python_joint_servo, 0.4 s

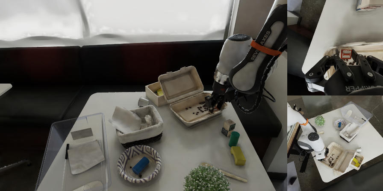R joints -35 33 5 -133 -26 174 21, 483 -233 33, 13 -7 -99, 46 89 0, 42. Camera 275 467 581, 56 -61 -56, -77 -64 -8
arm.servo_j([-0.609, 0.574, 0.089, -2.313, -0.450, 3.034, 0.374])
arm.gripper.move(0.042)

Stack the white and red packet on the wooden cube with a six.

arm.servo_j([-0.593, 0.580, 0.075, -2.316, -0.451, 3.069, 0.391])
